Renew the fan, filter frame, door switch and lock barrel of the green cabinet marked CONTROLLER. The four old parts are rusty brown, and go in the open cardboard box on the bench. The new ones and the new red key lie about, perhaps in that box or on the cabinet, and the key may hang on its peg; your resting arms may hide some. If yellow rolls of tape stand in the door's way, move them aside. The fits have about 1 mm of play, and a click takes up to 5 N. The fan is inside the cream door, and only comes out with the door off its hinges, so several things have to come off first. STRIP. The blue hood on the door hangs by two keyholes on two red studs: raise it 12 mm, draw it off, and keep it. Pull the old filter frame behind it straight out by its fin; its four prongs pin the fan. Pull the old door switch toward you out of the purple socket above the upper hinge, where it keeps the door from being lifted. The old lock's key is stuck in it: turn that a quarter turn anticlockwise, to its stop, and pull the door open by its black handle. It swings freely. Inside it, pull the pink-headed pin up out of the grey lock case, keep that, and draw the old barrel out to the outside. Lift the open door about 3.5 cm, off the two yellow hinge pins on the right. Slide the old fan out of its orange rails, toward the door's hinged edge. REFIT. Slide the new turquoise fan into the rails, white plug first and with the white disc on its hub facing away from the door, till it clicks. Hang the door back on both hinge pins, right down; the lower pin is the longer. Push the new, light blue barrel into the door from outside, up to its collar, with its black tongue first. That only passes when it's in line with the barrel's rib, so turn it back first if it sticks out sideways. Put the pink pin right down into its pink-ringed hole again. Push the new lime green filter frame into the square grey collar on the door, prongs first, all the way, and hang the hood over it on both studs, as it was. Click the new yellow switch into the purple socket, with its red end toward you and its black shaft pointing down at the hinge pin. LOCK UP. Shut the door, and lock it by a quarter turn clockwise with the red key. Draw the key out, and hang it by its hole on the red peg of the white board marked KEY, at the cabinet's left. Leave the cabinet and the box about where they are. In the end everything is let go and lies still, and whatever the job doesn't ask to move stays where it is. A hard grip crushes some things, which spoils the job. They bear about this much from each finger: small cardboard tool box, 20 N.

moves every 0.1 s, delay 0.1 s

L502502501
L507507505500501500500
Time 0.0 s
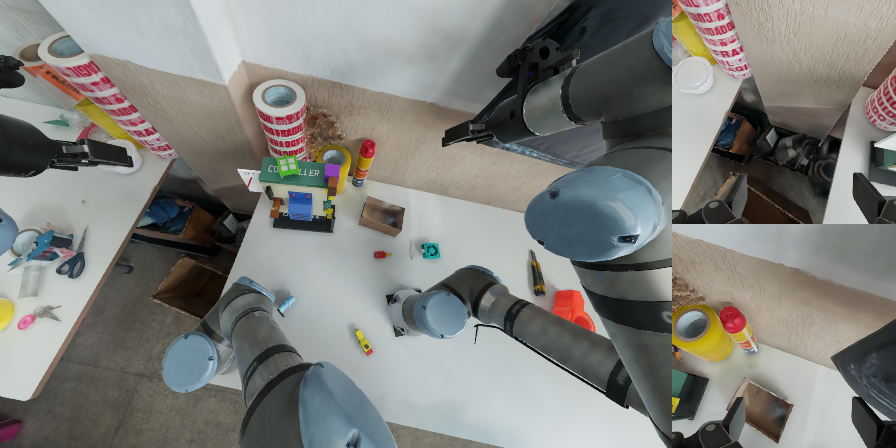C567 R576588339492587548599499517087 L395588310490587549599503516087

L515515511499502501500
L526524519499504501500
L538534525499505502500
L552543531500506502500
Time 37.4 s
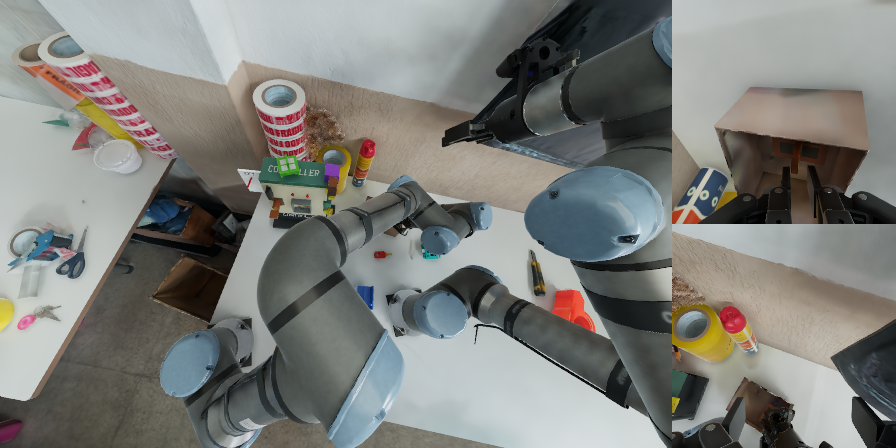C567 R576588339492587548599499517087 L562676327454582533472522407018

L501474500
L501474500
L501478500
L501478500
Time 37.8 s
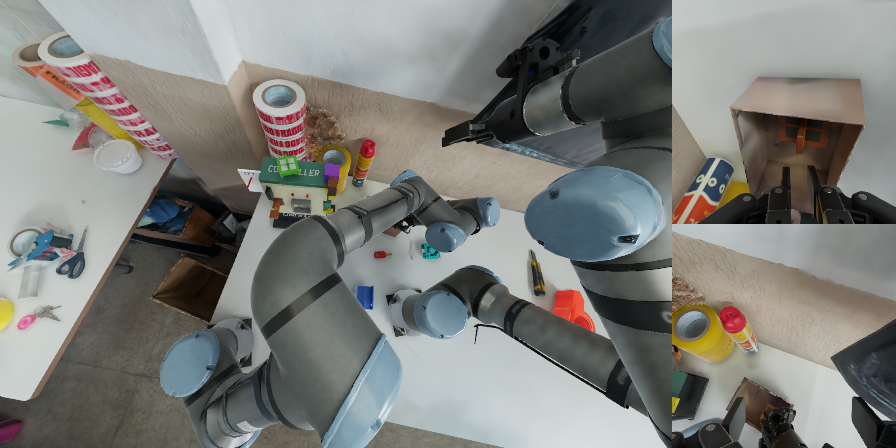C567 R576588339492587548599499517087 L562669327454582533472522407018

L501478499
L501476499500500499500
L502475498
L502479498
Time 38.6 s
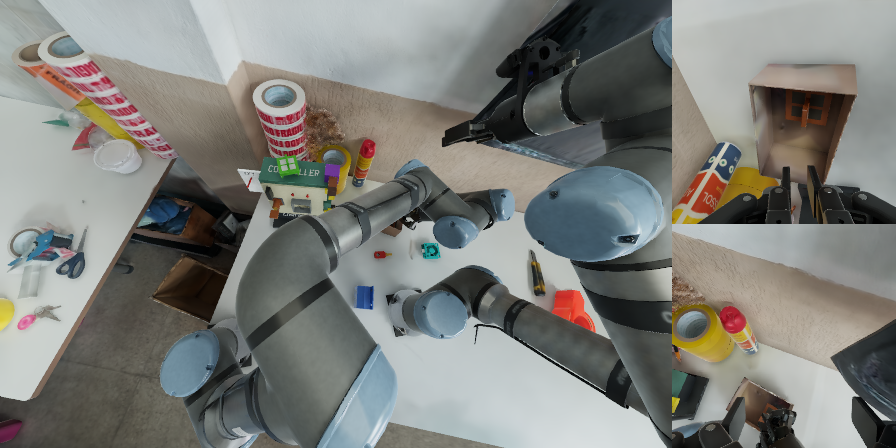C567 R576588339492587548599499517087 L562660326457584533474523406018

L504492484501498493500
L504494484501498493500
L504496483501497492500
L504498483501497492500
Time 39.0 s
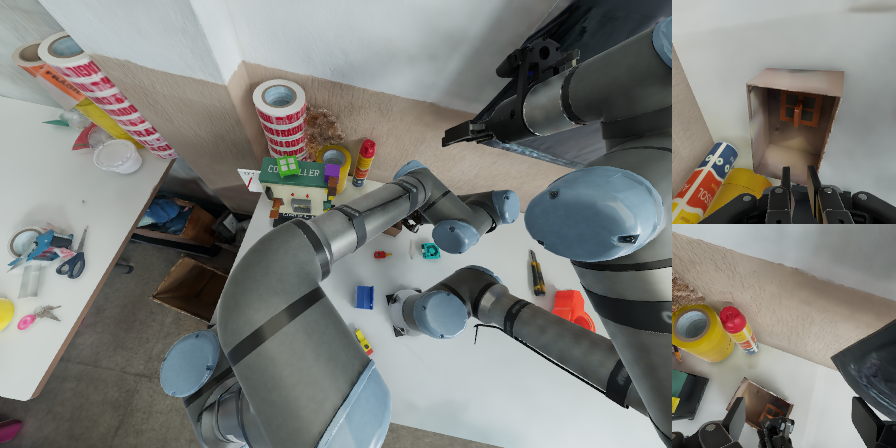C567 R576588339492587548599499517087 L563658322461586533477526406018

L504498484501498492500
L504499485500498493500
L503499486500498494500
L503499488500498495500
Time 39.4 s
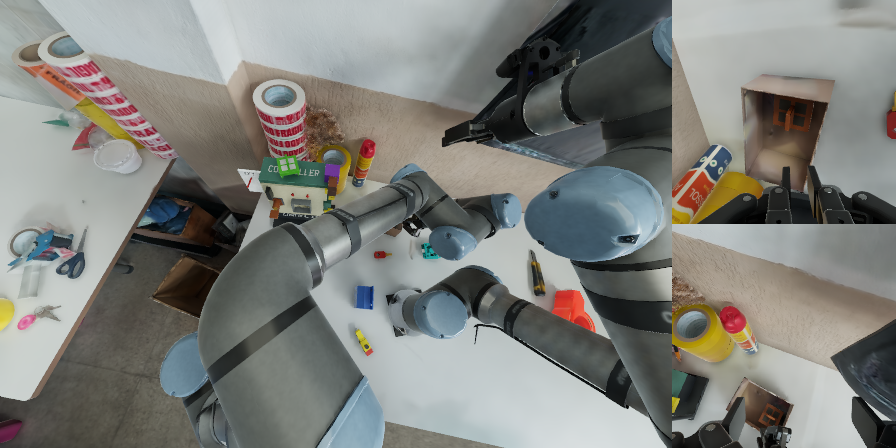C567 R576588339492587548599499517087 L564658319465588533480527406018

L502499489500499495500
L502499490501499496500
L502499491501499496500
L502499491501499496500
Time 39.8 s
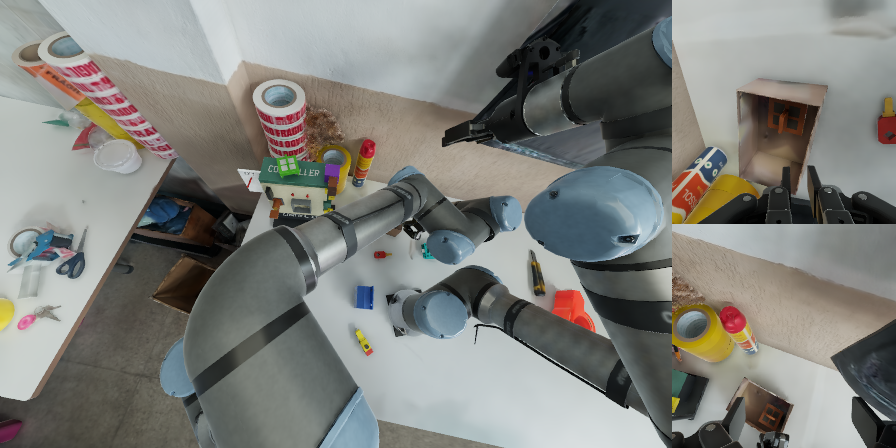C567 R576588339492587548599499517087 L564658317468589533483528406018

L502499492500499496500
L502499492500499497500
L502500493
L502500494500499497500
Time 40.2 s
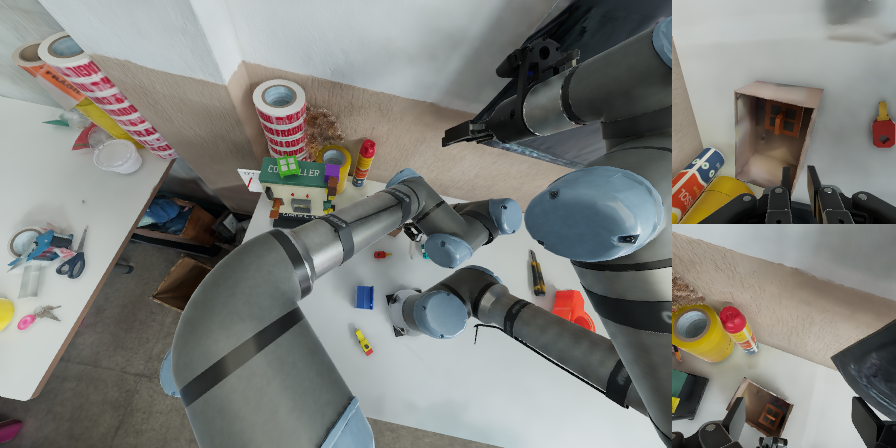C567 R576588339492587548599499517087 L565658315470590533484529406018

L502500494
L502499494
L502499494
L502499495500500498500
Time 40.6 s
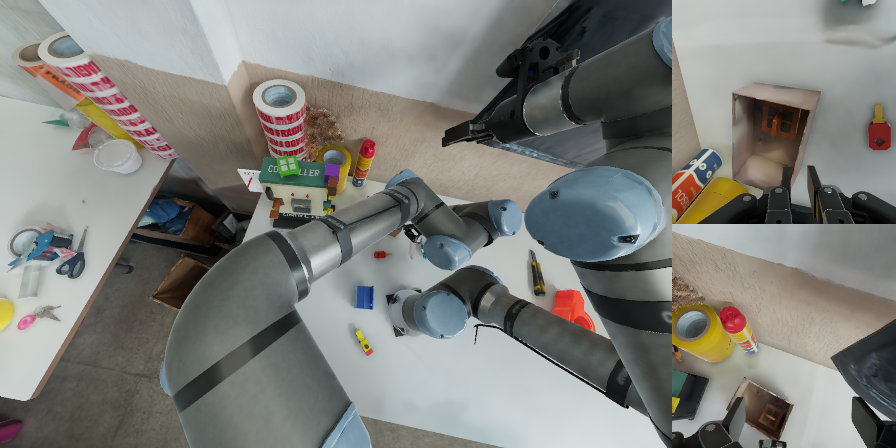C567 R576588339492587548599499517087 L565658314472590533485529406018

L502497497
L502494498
L502494499
L501495499
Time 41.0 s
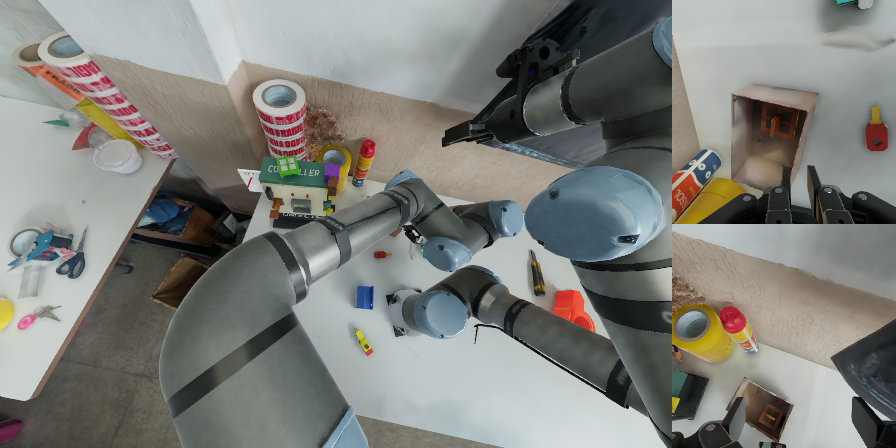C567 R576588339492587548599499517087 L565657313473590533486530406018

L501496499
L501497499
L501498499
hold
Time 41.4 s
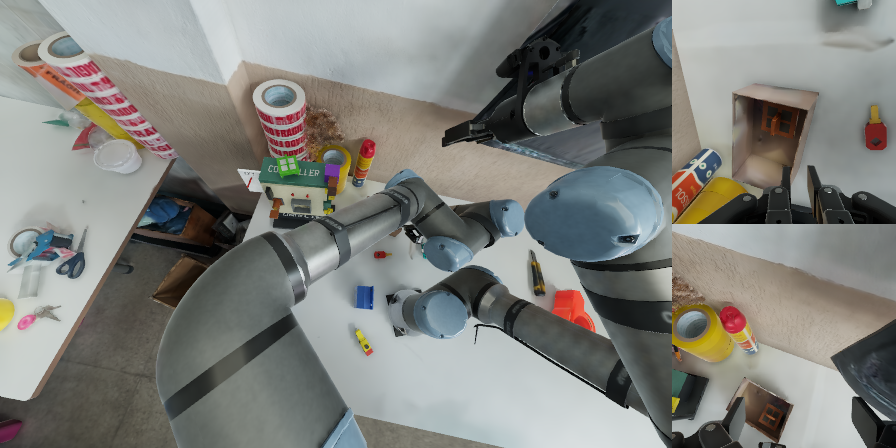C567 R576588339492587548599499517087 L565656313473591533486530406018

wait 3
L498497501501498499500
L490488506502492496500
L478474511503484491500
L462458518504474486500
L446443522505464481500
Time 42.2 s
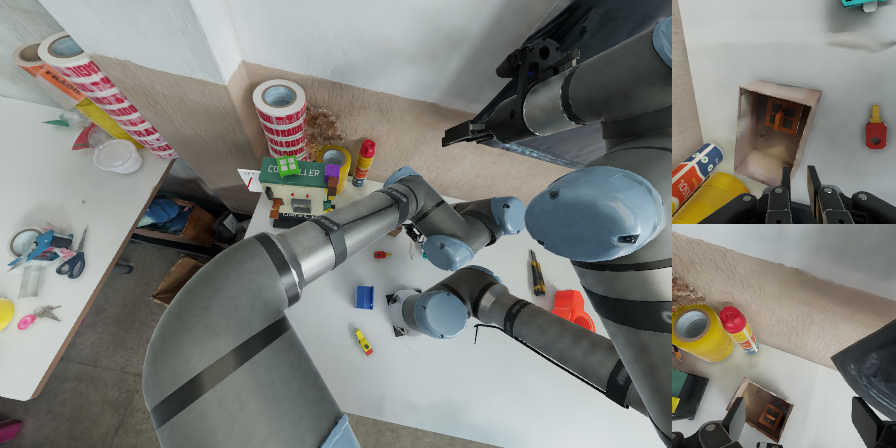C567 R576588339492587548599499517087 L563652314475591532495532405018

L431430524506455476500
L418422522507448472500
L409417518508442469500
L403416512508439468500
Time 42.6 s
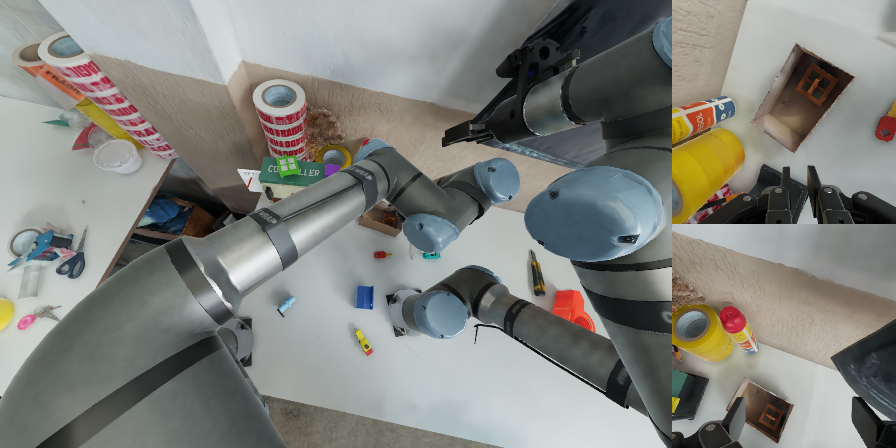C567 R576588339492587548599499517087 L543632320484594529543534416018

L401419504508437467500
L403425497507438467500
L408433491507440469500
L417443486506445471500
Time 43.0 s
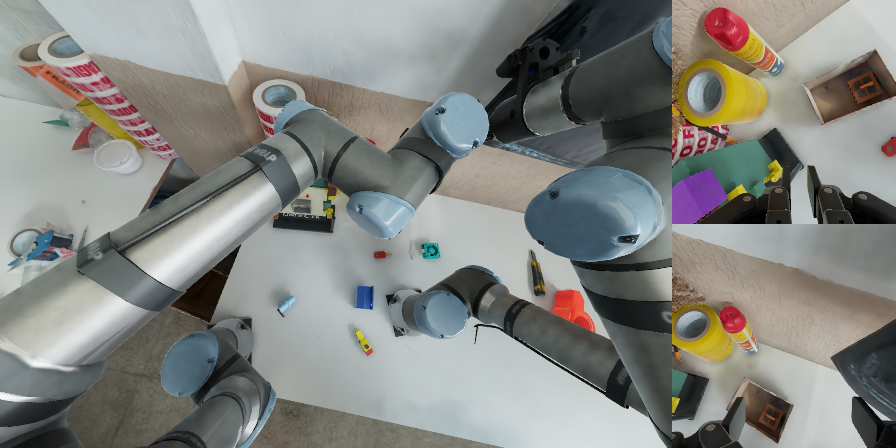C567 R576588339492587548599499517087 L520612320494595530586520452018

L429453484505451474500
L443464484504460479500
L458475487502471484500
L473486491501481490500
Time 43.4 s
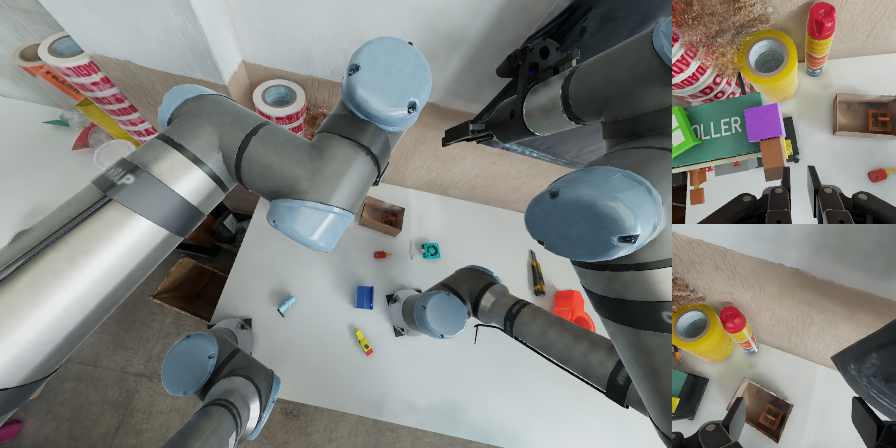C567 R576588339492587548599499517087 L506602316501594534599504486018

L484493495500489494500
L491498497500494497500
L495500499500497499500
L497502500
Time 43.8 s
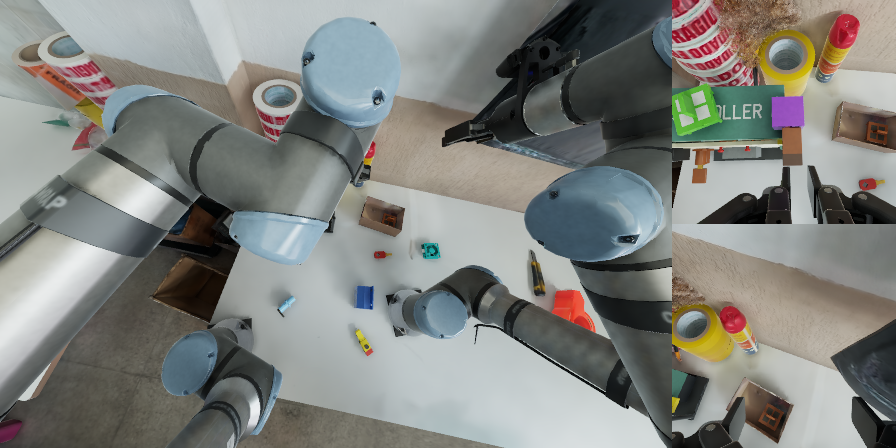C567 R576588339492587548599499517087 L503600315503594534600500492018

L498502500
L499502501
hold
hold
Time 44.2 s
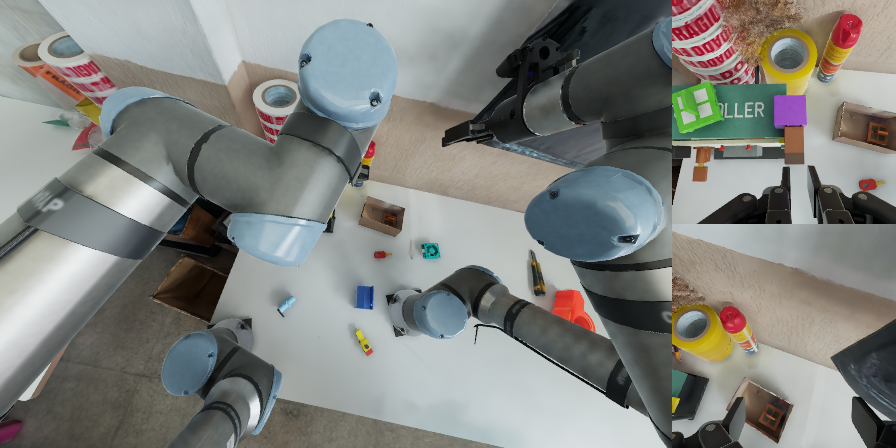C567 R576588339492587548599499517087 L503601315502594534600500493018

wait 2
L500506502500500500527
L500512504499500500527
L500512504499500500527
L500515505499501500527
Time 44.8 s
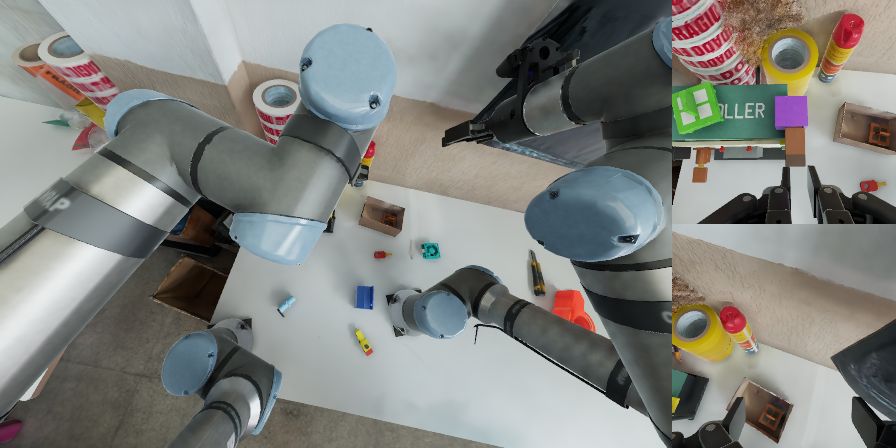C567 R576588339492587548599499517087 L503602316502594534600500493030

L501517506500501500516
L501520507
L501518506
L501520506
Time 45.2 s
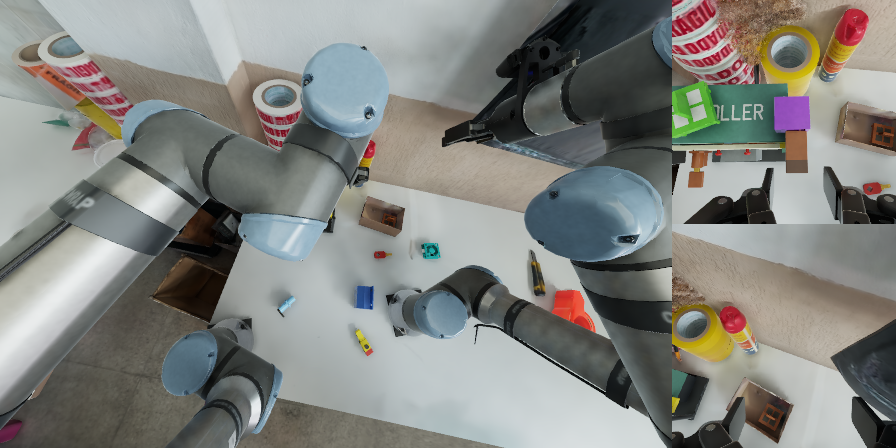C567 R576588339492587548599499517087 L503607317502594534600500493045

L500520506
L500521507
L500518506
L501518506
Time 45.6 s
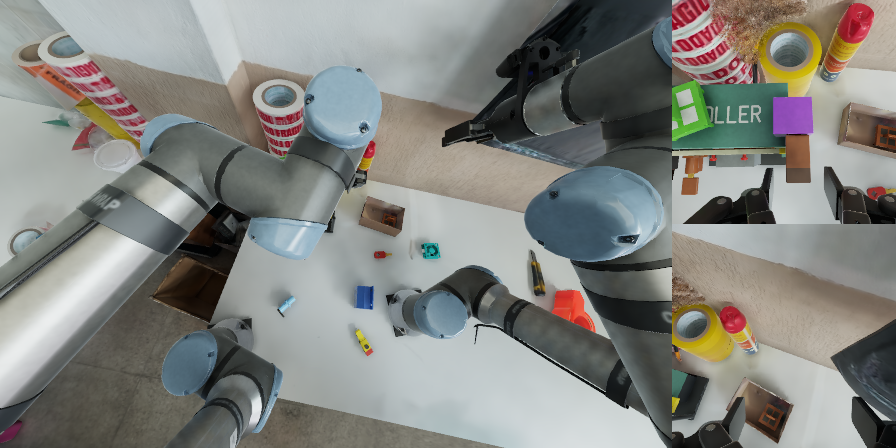C567 R576588339492587548599499517087 L503611319502594534600500493046

L501519506
L501516505
L501516505
L501515505
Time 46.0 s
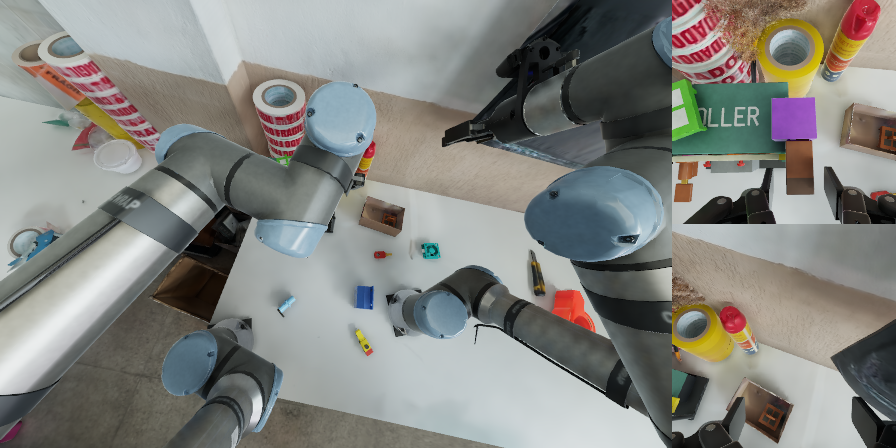C567 R576588339492587548599499517087 L503616320502594534600500493046

L501512504
L501510504
L501507502
L501504501
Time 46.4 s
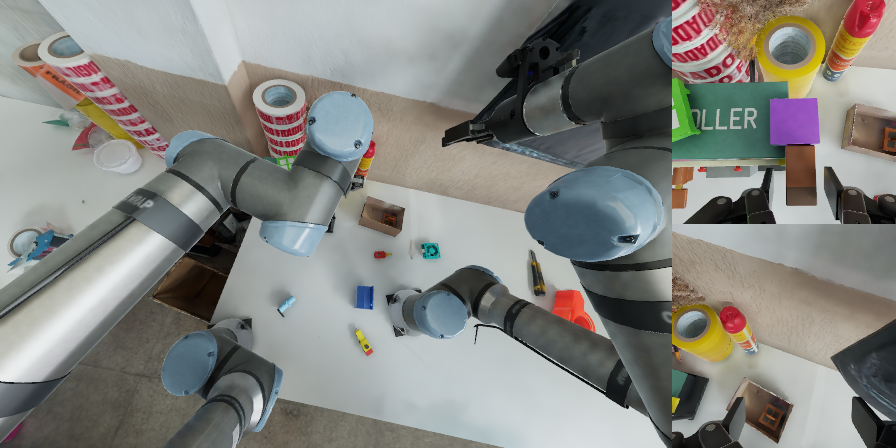C567 R576588339492587548599499517087 L503618321502594534600500493046

L500502500500500499460
L500501500500500499460
L500500500500500499460
hold
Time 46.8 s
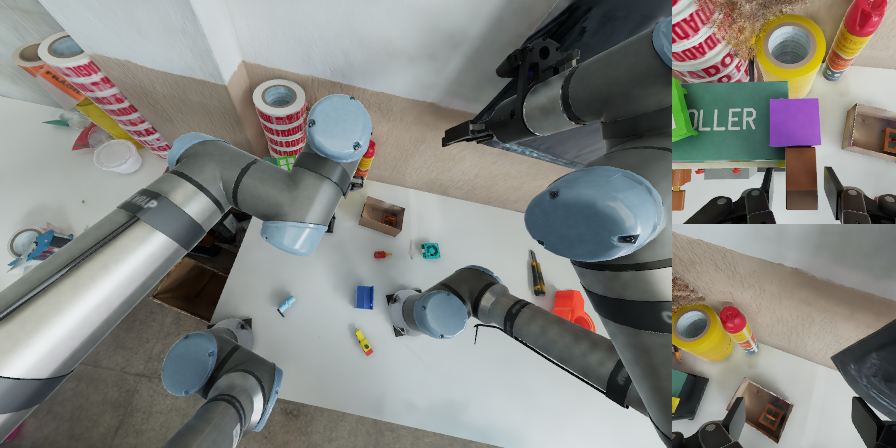C567 R576588339492587548599499517087 L503619322502594534600500493034

L500499500500500500466
L500499500500500500475
L500499500500500500475
L500499500500500500475
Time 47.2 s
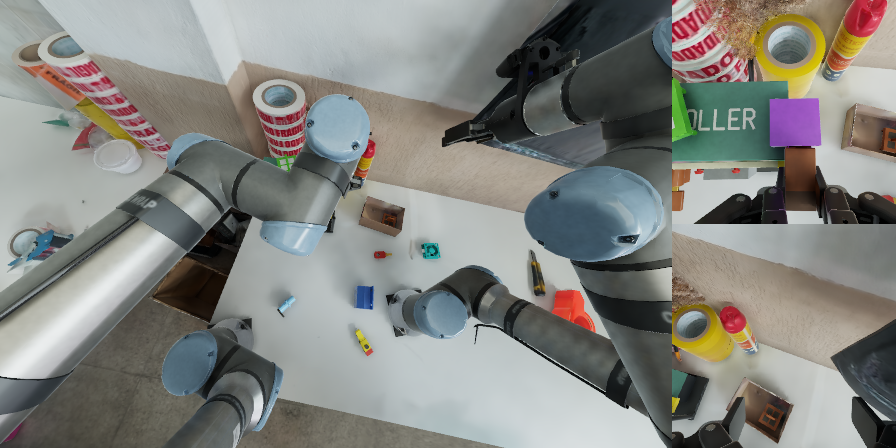C567 R576588339492587548599499517087 L503619321503594534600500493025

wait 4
L500499498
L501499496
L500499493
L500500490
L499501487
L499501484
L499502483
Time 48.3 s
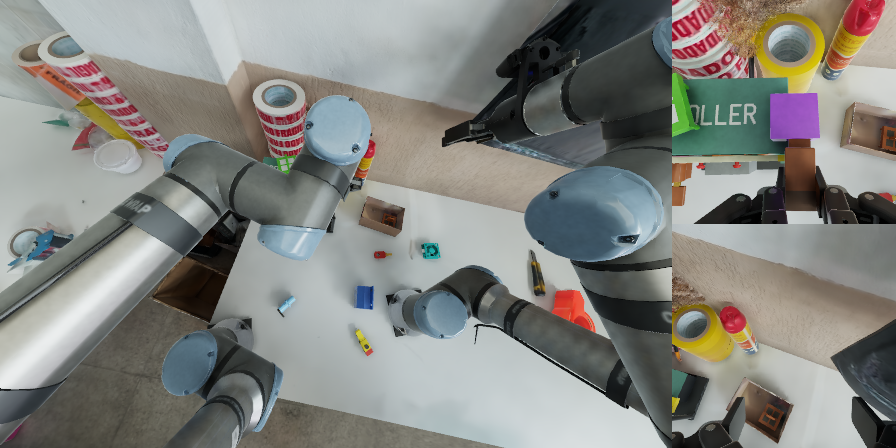C567 R576588339492587548599499517087 L503618319503594534600500493025

L499502486
L499502486
L499502487
L499503487
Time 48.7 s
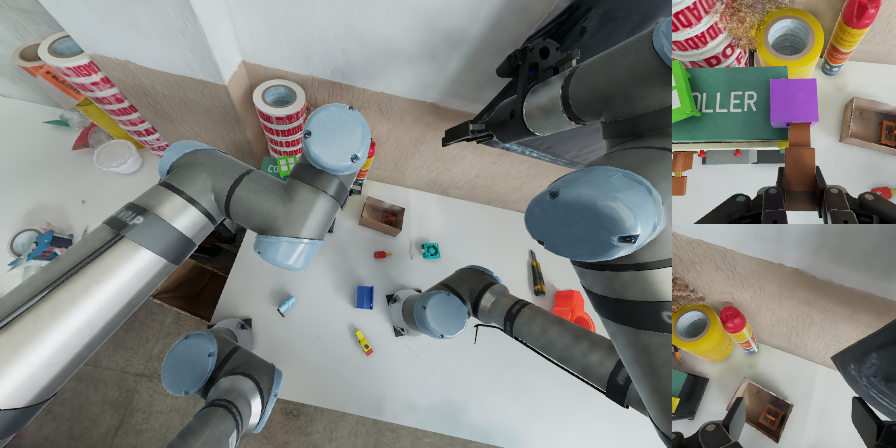C567 R576588339492587548599499517087 L503618316503594534600500493025

L499503487
L499503488
L499502489
L499502490
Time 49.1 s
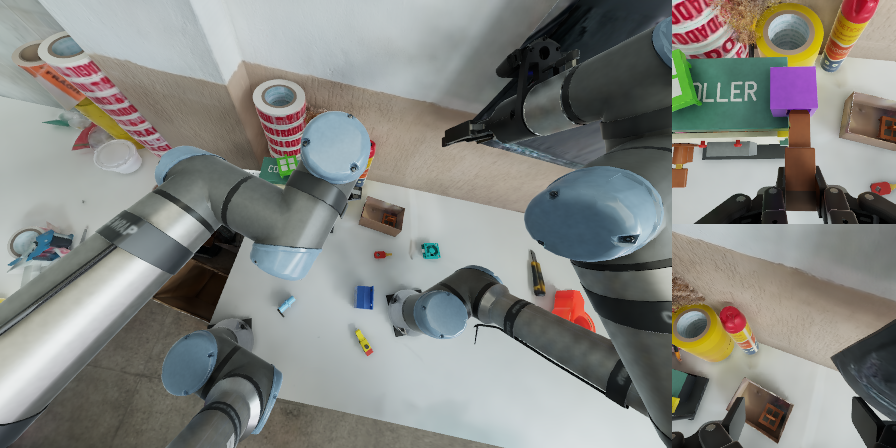C567 R576588339492587548599499517087 L502618313503594534600499493025

L500502491
L500502491
L500503492
L499503493
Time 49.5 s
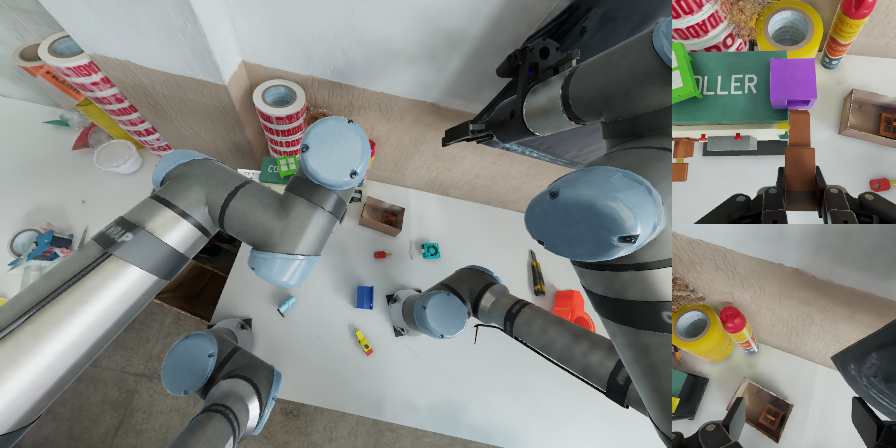C567 R576588339492587548599499517087 L502618312503594534600499493025

L499503493
L499503494
L499502494
L500502494
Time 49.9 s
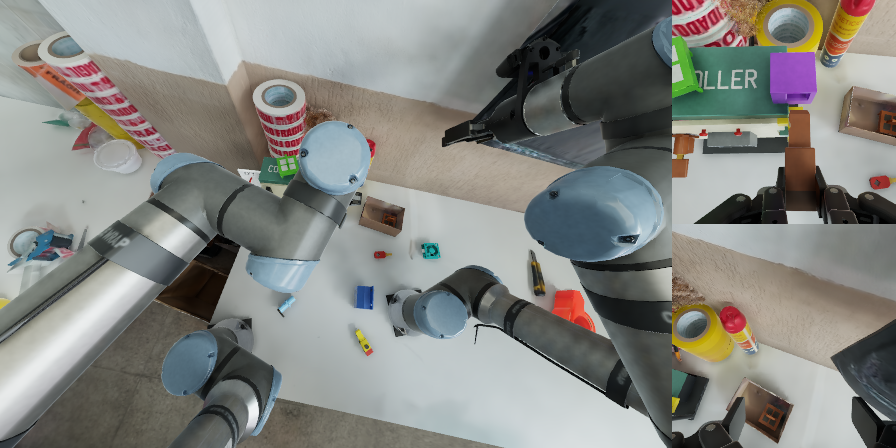C567 R576588339492587548599499517087 L502618310503594534600499493025

L500502495
L500499496
L500497497
L500497498
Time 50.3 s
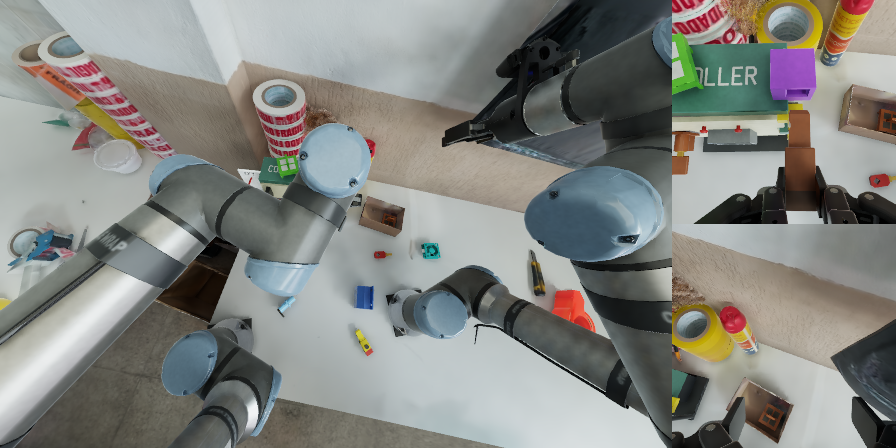C567 R576588339492587548599499517087 L502618309503594534600500493025

L500497499
L500498500
hold
hold
